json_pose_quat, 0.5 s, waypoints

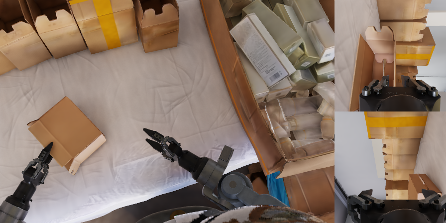R 364 66 165, 67 75 0, -1 0 -100, 103. L 395 351 88, 83 -55 -7, 6 -4 100, 27. Camera 103 46 1071, 33 -6 -94, -17 -99 0
{"right": {"position": [0.364, 0.066, 0.165], "rotation": [0.661, -0.660, 0.254, -0.250], "gripper": 0.103}, "left": {"position": [0.395, 0.351, 0.088], "rotation": [0.601, 0.644, 0.345, 0.324], "gripper": 0.027}}

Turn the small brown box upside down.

{"right": {"rotation": [0.661, -0.660, 0.255, -0.250]}, "left": {"position": [0.417, 0.333, 0.085], "rotation": [0.601, 0.643, 0.346, 0.324], "gripper": 0.021}}
